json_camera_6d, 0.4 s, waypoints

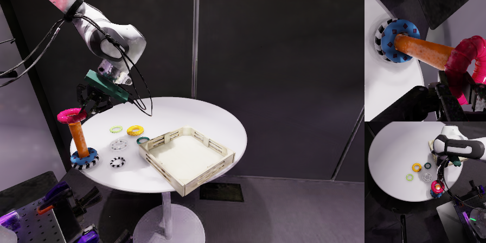R -356 -32 692, -63 74 25, -74 -48 -46, 23. Camera 528, 0 -88 -48
{"arm": {"position": [-0.356, -0.032, 0.692], "rotation": [0.224, 0.476, -0.850, -0.745, -0.479, -0.465], "gripper": 0.023}}

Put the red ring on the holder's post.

{"arm": {"position": [-0.353, -0.030, 0.684], "rotation": [0.231, 0.468, -0.853, -0.756, -0.465, -0.460], "gripper": 0.000}}
